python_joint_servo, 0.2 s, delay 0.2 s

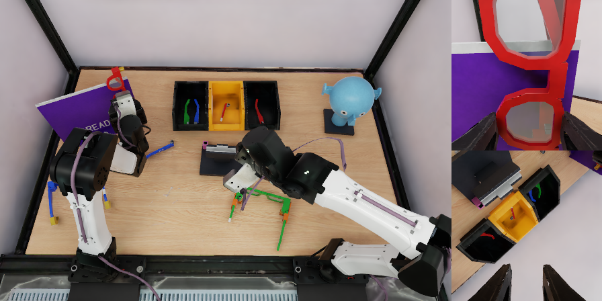R joints 53 69 63 -37 18 -107, 249 -60 253, 67 36 -64, 20 75 63, 25. L joints -10 115 41 72 -36 0, 478 308 152, 91 41 -1, 41 -91 -2, 48. Camera -164 -6 964, 50 -1 -87, 0 -100 1
right.servo_j([0.930, 1.204, 1.099, -0.649, 0.322, -1.874])
right.gripper.move(0.025)
left.servo_j([-0.182, 2.001, 0.721, 1.250, -0.620, 0.003])
left.gripper.move(0.048)

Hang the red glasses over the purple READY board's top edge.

right.gripper.move(0.024)
left.servo_j([-0.182, 2.040, 0.709, 1.246, -0.627, -0.040])
left.gripper.move(0.004)
